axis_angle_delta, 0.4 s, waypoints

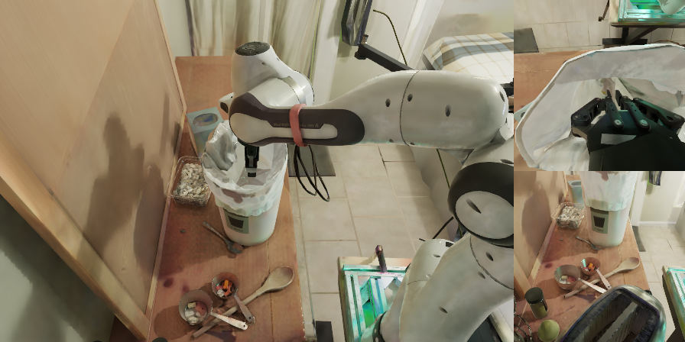R 371 -336 242, 0 1 -100, 0 100 1, 16. Camera 337 303 941, 2 -67 -74, -100 -3 0

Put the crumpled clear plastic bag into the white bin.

position: 0.2 -0.3 -0.3; rotation: -0.84 0.39 -0.37 0.5; gripper: 0.0
